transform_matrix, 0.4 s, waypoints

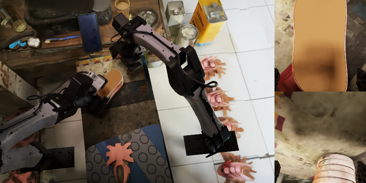R 366 2 47, -16 35 -92, -80 -59 -9, 93. L 241 104 67, 41 -39 -83, -68 -74 1, 93. Camera -48 -40 933, 31 -1 -95, -10 -100 -2
right matrix: 0.576 -0.802 -0.160 0.366 -0.726 -0.591 0.352 0.002 -0.377 -0.087 -0.922 0.047; gripper: 0.093
left matrix: 0.611 -0.677 0.411 0.241 -0.556 -0.736 -0.387 0.104 0.564 0.008 -0.826 0.067; gripper: 0.093

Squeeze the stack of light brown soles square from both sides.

right matrix: 0.563 -0.804 -0.191 0.362 -0.740 -0.593 0.318 -0.004 -0.369 -0.037 -0.929 0.037; gripper: 0.094
left matrix: 0.607 -0.684 0.405 0.238 -0.567 -0.730 -0.382 0.102 0.557 0.002 -0.830 0.065; gripper: 0.094
